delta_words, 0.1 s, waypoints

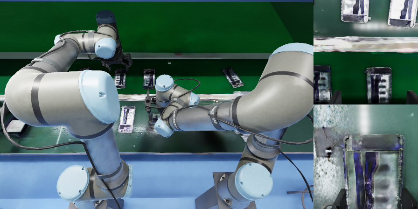R 42 923 504, 0 100 0, -1 0 100, 76. L -197 757 707, 0 100 0, -100 0 -1, 88. Camera 928, 1 84 54, 100 -1 0

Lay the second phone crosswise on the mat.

R right 1 down 1 tipaway 0 close 40 L down 1 tipaway 0
